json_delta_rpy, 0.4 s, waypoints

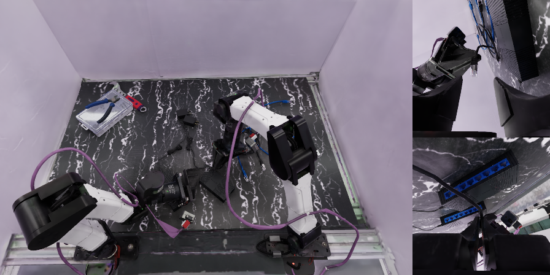R 244 -55 81, -46 15 -88, -82 -46 35, 3. L 213 7 90, 32 -90 -29, 12 35 -93, 48. Camera -117 -14 843, 53 -1 -84, -2 -100 0

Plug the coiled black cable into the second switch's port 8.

{"right": {"rotation": {"roll": 0.0, "pitch": 0.0, "yaw": 0.1}, "grip": 0.00}, "left": {"position": {"x": 4.7, "y": -18.6, "z": 1.6}, "rotation": {"roll": -3.3, "pitch": 1.5, "yaw": -0.9}, "grip": 0.56}}
